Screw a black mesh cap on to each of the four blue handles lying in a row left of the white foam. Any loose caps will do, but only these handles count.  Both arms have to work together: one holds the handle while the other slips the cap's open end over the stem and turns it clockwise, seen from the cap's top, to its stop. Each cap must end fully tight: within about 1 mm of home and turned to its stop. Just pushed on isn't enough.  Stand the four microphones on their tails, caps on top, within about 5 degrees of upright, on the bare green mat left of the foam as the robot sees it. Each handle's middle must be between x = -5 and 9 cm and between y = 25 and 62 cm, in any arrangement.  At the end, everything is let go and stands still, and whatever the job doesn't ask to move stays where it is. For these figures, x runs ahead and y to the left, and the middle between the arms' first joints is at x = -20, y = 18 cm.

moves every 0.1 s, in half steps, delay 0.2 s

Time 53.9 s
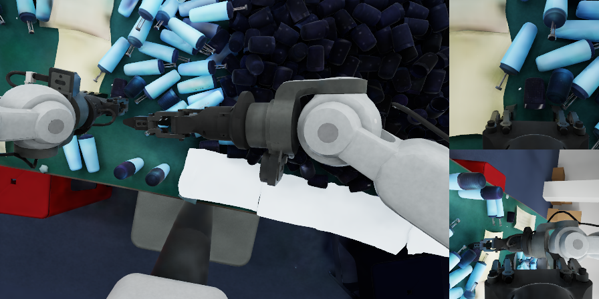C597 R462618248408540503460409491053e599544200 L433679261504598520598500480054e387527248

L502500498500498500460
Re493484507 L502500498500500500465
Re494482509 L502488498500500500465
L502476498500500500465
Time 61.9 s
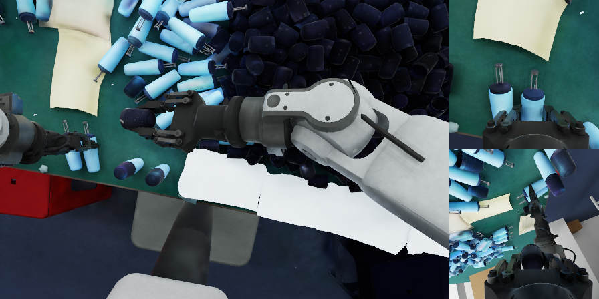C597 R460619249409541502483466408035e595538204 L416678230517597483598486514034e356532226

L534426530527554493490
L540430539535574493490
L544428539537586493490
L546426538535592493490
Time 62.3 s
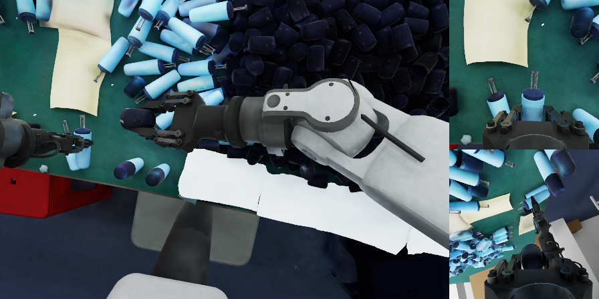C597 R460619249409541502483466408035e595538204 L419665235515599493597484481034e352526219

L545418534528596499490e548406515
L542410531525600505490e574378527
R488504500 L532412531522598508490
R476506501 L531418523518592509490
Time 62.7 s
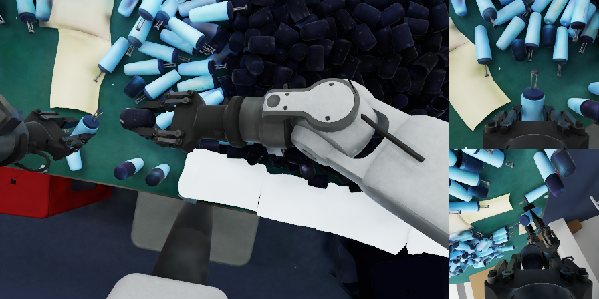C597 R460619249409541502483466408035e595538204 L427652243518598505567491426034e355516218

R467508496 L522440520516564507490e573410496
R465508496 L517462513509538504490e567426498
R477506496 L502484502503518504490
R489500498 L500494502
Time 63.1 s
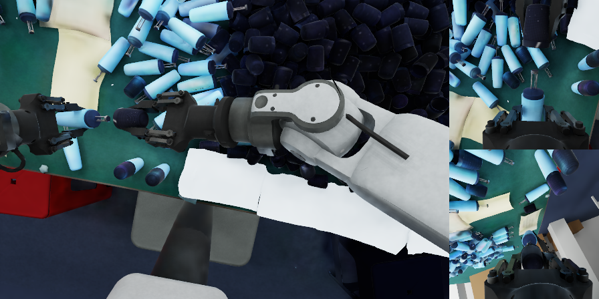C597 R457620249409541503482466408035e593539207 L434636249518598508509507401034e370495219

hold
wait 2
R486506499503504504490
R473516495505510505490
R453526487502508502490
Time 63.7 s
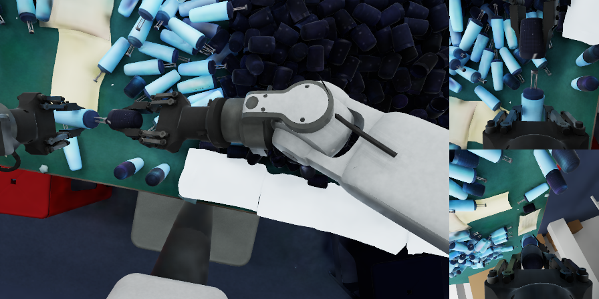C597 R455620249409541502483466408035e591539208 L434634250517598508501508400034e374491218

R439530489
R444520492
R457518496
R469512500
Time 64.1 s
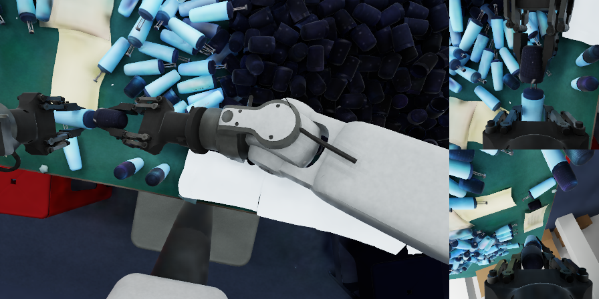C597 R446625249408539509477468408035e587544213 L434633250517598508501508400034e374491218

R478508500
R488502502458518506490
R494500501416536510490 L508498500
R498500500406542510490 L510498500
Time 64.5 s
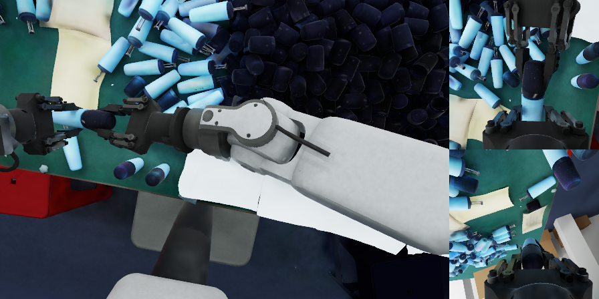C597 R440627249408539508476462411035e583547216 L432634250515598508501508400034e374491218

R500498500406542510490 L508498499
R498498498406542510490 L506498499
R498498500406542510490 L506500499
R498498500406540510490 L506500499
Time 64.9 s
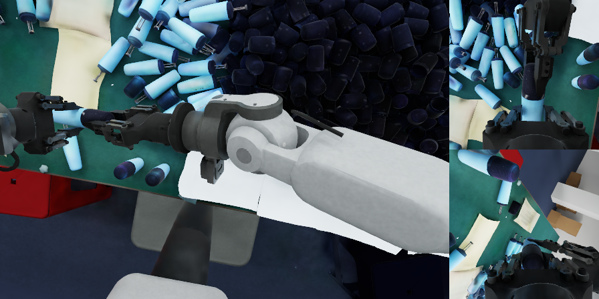C597 R440628249408539509460414467035e586553214 L433634250516598508501508400034e374491218

R498498498406540510490 L506500499
R498498500406540510490 L506498499
R498498500406542510490 L506498497
R498498500406542510490 L504500499
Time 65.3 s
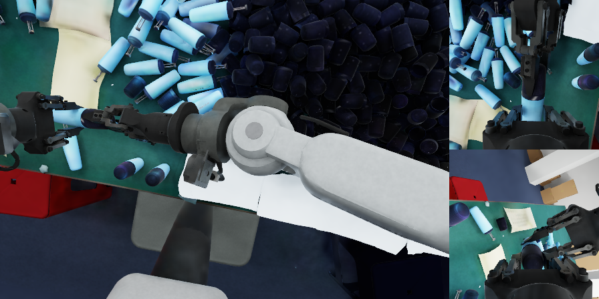C597 R440627248409540509468416544035e587557212 L433634250516598508501508400034e374491219

R498498500406540510490 L504500499
R500500500500500500490
R500500500500500500490
R500500498474510501490
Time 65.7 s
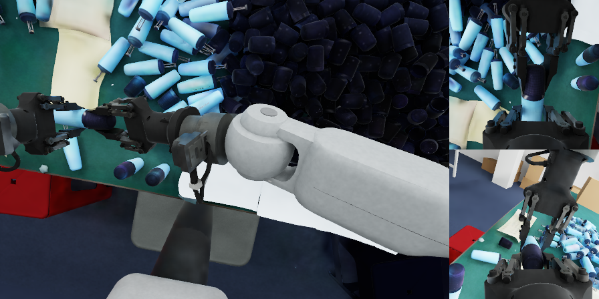C597 R440628248409540509489455588035e588560210 L434634250517598508501508400034e374491219

R498500498490504502490
hold
hold
hold
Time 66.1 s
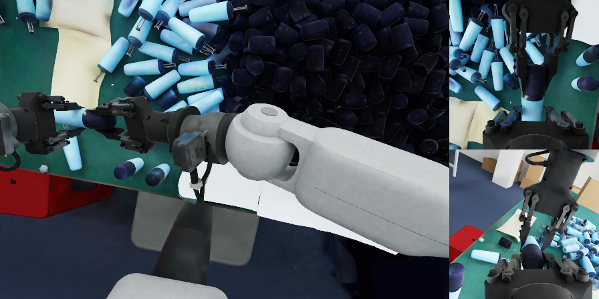C597 R440627248409541509491460591035e588560210 L434634250517598508501508400034e374491219

hold
R498500500488504500490
R498500500478510502490
R500500500500500500490
R500500500500500500490
R500500500494502501490
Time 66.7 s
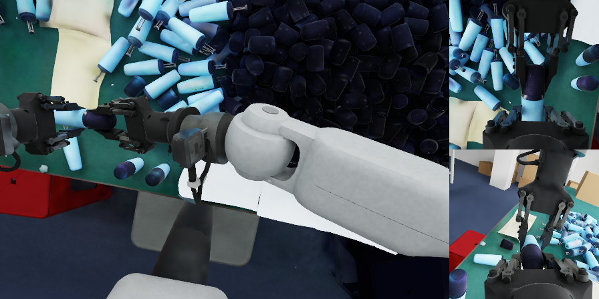C597 R440628248409541509494467594035e588560210 L434634250517598508501508400034e374491219

R502500500
hold
hold
hold
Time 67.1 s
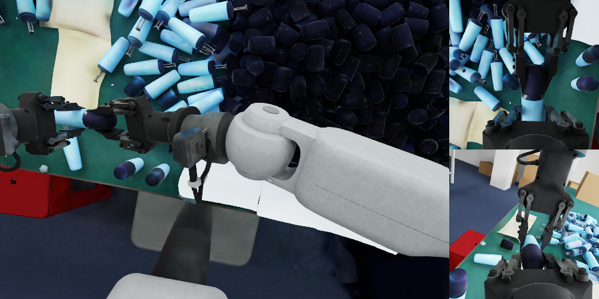C597 R440628248409541508494467594035e589560210 L434634250517598508501508400034e374491219

hold
R500500500500500500519
R500500500500500500519
R500500500500500500516
R500500500500500500505
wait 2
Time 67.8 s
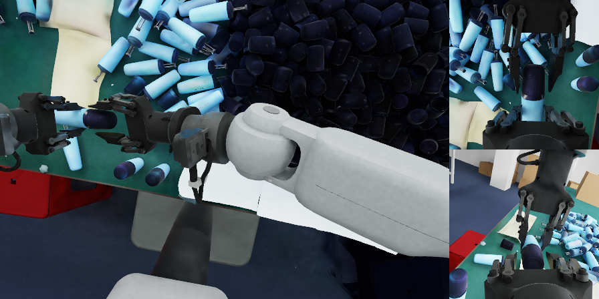C597 R440628248409541508494467594052e589560210 L434634250517598508501508400034e374491219

hold
R518490499
R536482497
R561472501512496500500 L499512496503494493490e506494501
R577466498524490498500 L497524494508488488490e492506500
R566476504552478494500 L490554479516478479490
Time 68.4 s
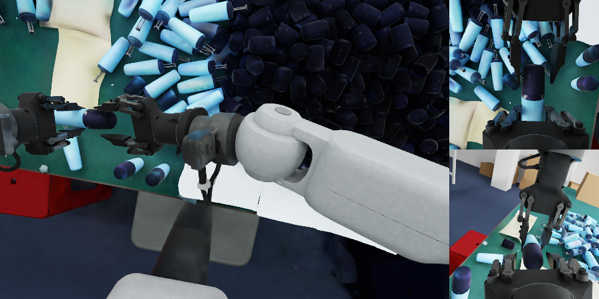C597 R445625247409540508493466594052e592558207 L434634250518598509502509400034e373492218

R544484508575466496500 L493578473522468465490
R532490506580462495500 L488586449519460460490
R530494509582462495500 L489578451520456457490e386650444
R528490507582462495500 L492554445520452455490e402644425
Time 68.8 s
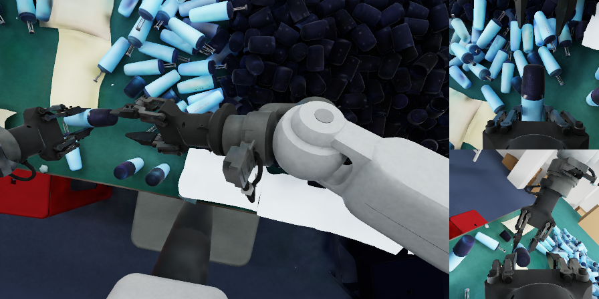C597 R455620247408539506474430567052e598553199 L433645250533590530523523405034e360505215

R527490511583462497500 L492534445520448455490
R520490508561472499500 L496520446520448457490
R516494507540482498500 L492518447518446458490
R507496503520492498500 L490518449520446455490
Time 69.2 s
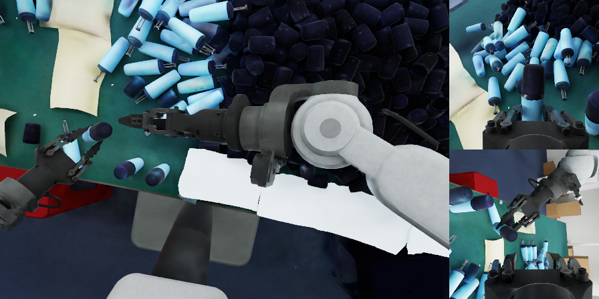C597 R460619247408540503461409511052e600553197 L432654243544570556557526422034e343531203

R503498504 L488520449520446457490
Re497484507 L487524452521450459490
Re496480509 L490524457523454461490
L488540470519466474490
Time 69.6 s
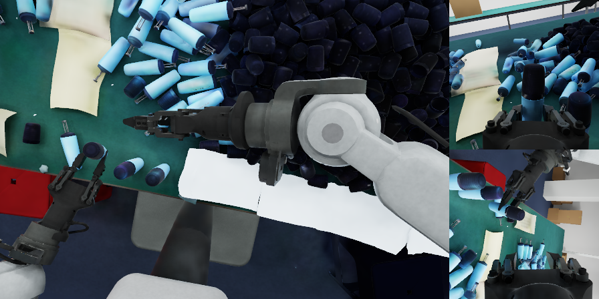C597 R462618248409540503459409492052e601554196 L431655233536544582589512455034e337561171

L492548481519480484490
L493540495515492493490
L493538497
Re494482509 L498520502e515514481
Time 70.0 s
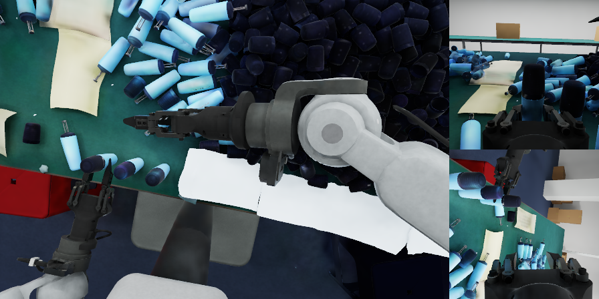C597 R462618249409540503459409492052e601551196 L430662227521522595598495480034e348582144

Re494480511 L500512502e512510479
L496506501
hold
hold
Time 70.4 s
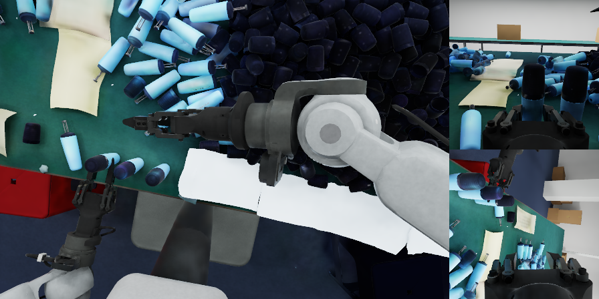C597 R462618248409540503460409492052e600549197 L430666227521521596598496480034e351585141

hold
L500500500502500500520
L500500500502498500520
L500500500500498500518
L500498502500500500506
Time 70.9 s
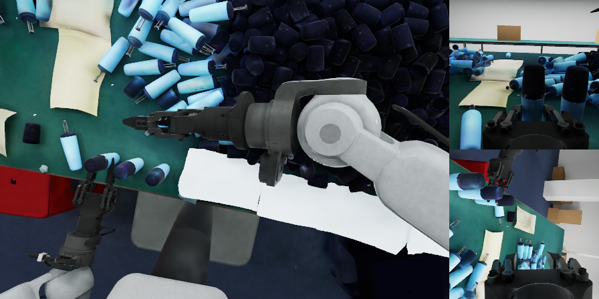C597 R462618248409540503460409492052e600549198 L430666227520520596598496480042e351586140

hold
hold
hold
hold
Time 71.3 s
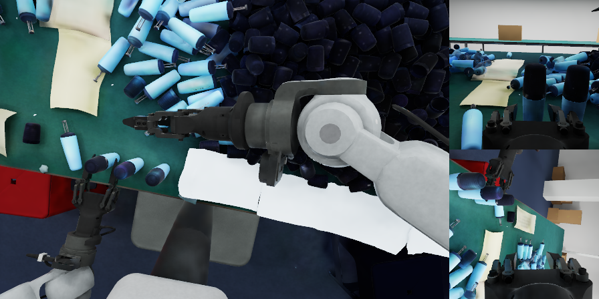C597 R462618248409540503460409492052e600549198 L429666227520520596598496481053e351585140

L500496492
L497492482
L487492466494502501500
L480492457491504504500
L465500464476506513500e459430528
L454508474463510519500e445410563
